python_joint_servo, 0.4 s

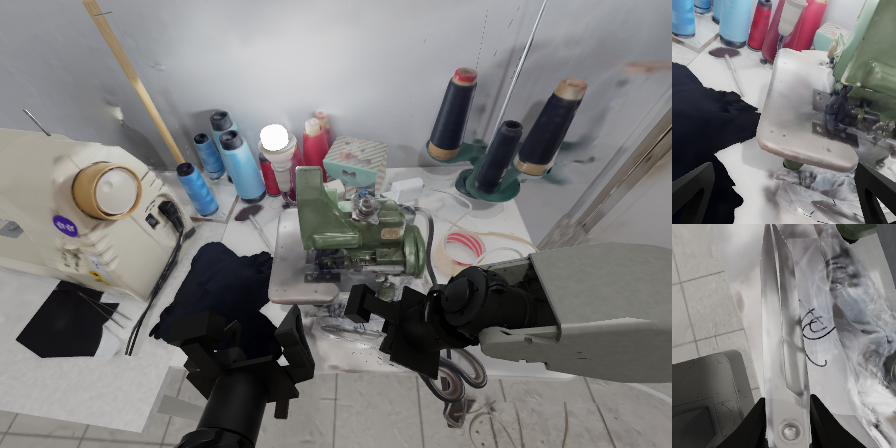R joints -60 -19 97 99 -73 -53 -16, 416 196 76, 11 41 -91, 97 -26 0, 26. L joints -36 8 21 -131 35 32 1, 407 364 175, 92 0 -38, 12 -95 29, 89. Camera 269 240 565, 61 7 -79, 4 -100 -6
right.servo_j([-1.050, -0.328, 1.697, 1.730, -1.276, -0.924, -0.278])
right.gripper.move(0.026)
left.servo_j([-0.622, 0.132, 0.359, -2.278, 0.607, 0.560, 0.011])
left.gripper.move(0.089)

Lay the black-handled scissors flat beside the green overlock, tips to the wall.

right.servo_j([-1.050, -0.529, 1.624, 1.976, -1.345, -0.750, -0.427])
right.gripper.move(0.000)
